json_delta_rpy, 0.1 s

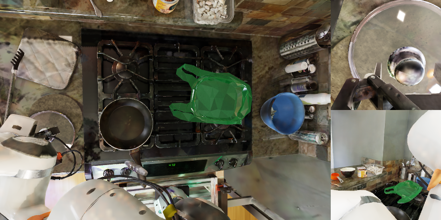R 344 516 41, 0 0 -100, -43 90 0, 78. Camera 452 209 770, -1 -21 -98, 0 -98 21

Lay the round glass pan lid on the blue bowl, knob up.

{"arm": {"position": {"x": 0.0, "y": -0.1, "z": -0.8}, "rotation": {"roll": -0.1, "pitch": 0.0, "yaw": -0.1}, "grip": 0.84}}
